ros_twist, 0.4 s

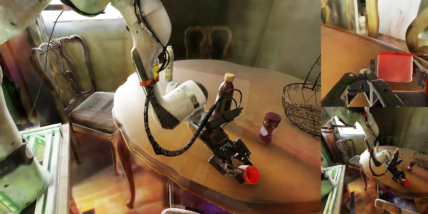R 594 -173 26, 24 -91 -33, -97 -26 0, 57. Camera 228 -396 483, 31 78 -55, 93 -37 1

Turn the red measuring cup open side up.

twist: {linear: {x: -0.020, y: 0.063, z: 0.025}, angular: {x: -0.01, y: 0.00, z: 0.00}}
gripper: {position: 0.088}
